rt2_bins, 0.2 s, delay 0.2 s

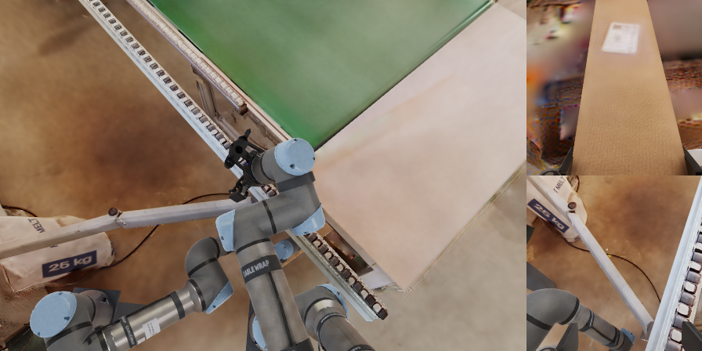R 379 -184 766, 18 46 -87, 92 -38 -1, 87. L 429 -509 19, 45 -56 -70, -78 -63 0, 82. Camera 21 -275 1606, 41 2 -91, 6 -100 0

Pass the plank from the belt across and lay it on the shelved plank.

0 128 128 128 128 128 128 0 128 128 128 128 128 128 0
